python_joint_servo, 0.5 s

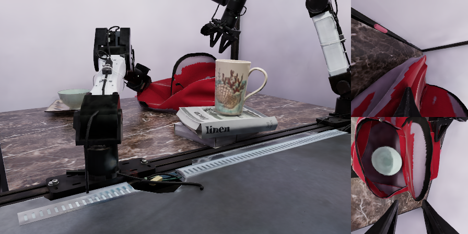R joints 30 111 117 -70 3 -74, 413 -196 228, 40 17 -90, 89 15 42, 48. L joints -27 159 138 -6 31 -57, 597 3 83, 45 -81 -38, -10 -47 88, 0. Camera -552 563 269, 83 -49 -25, -51 -86 -1
right.servo_j([0.532, 1.936, 2.038, -1.218, 0.049, -1.290])
right.gripper.move(0.048)
left.servo_j([-0.473, 2.770, 2.405, -0.097, 0.547, -0.993])
left.gripper.move(0.000)

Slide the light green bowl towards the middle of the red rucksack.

right.servo_j([0.636, 1.983, 2.094, -1.250, 0.140, -1.254])
left.servo_j([-0.479, 2.784, 2.415, -0.093, 0.543, -0.989])
